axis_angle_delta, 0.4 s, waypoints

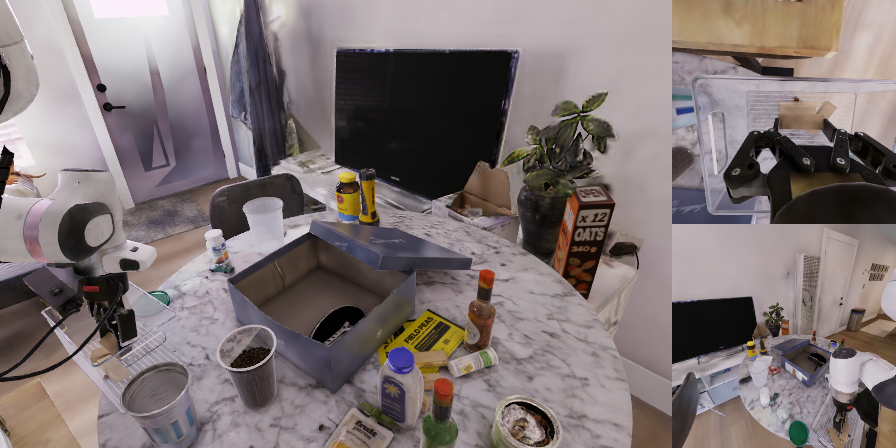R 262 273 61, -20 -1 -98, -6 100 0, 75. Camera 160 -420 578, 66 59 -47, 64 -77 -7

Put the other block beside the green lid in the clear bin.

position: 0.6 0.8 -1.8; rotation: 0.06 -0.96 -0.29 1.8; gripper: 3.5
